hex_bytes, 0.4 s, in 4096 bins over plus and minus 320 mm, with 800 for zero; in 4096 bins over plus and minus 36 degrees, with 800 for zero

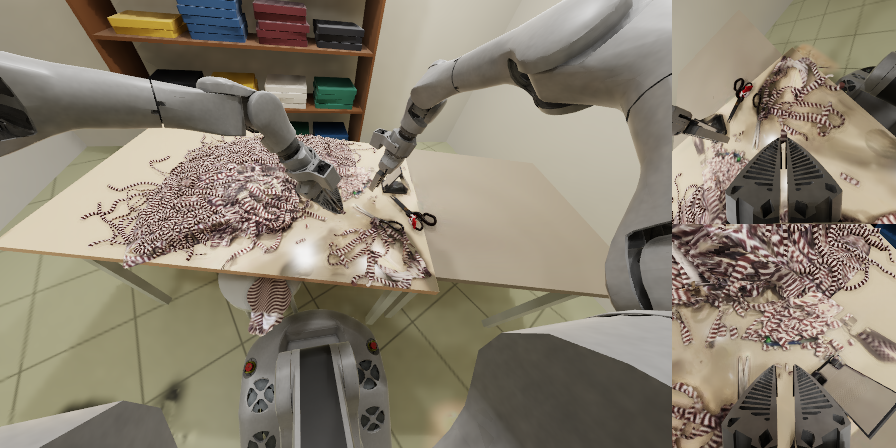R 202 528 636, -16 98 13, 64 0 77, 29. L 47 467 439, 53 84 8, -52 40 -76, 7. Base. Head -10 51. Camera 592, 7 77 63, 100 -9 0

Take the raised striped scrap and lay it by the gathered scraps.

800800800800800800BED76F74A7DB8C9893188F90800800800800800
